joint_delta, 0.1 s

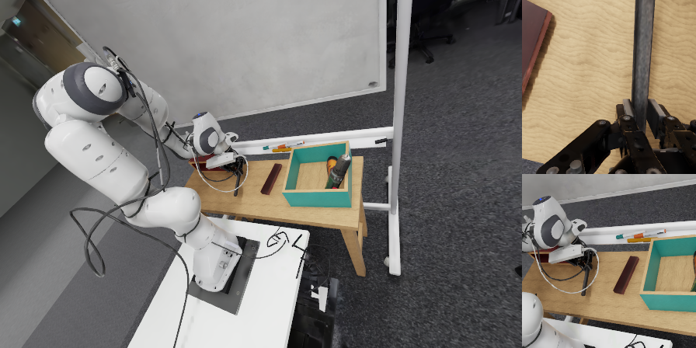R joints 9 3 0 -158 1 156 -9, 355 57 31, -11 -1 -99, -29 96 2, 20. Camera -149 -564 700, 51 51 -69, 30 -86 -41

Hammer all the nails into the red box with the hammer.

R504451502569504306609480
